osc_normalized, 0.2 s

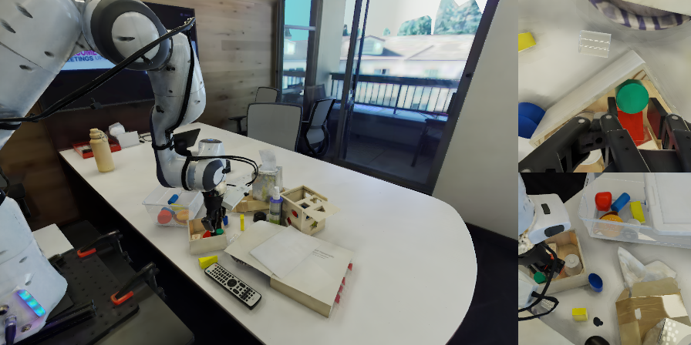R 504 -1 62, -2 1 -100, -95 -31 1, 34. Camera 35 -595 647, 70 58 -43, 64 -77 -1

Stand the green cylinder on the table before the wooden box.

[0.002, 0.002, 0.001, 0.000, 0.000, 0.000, 0.24]
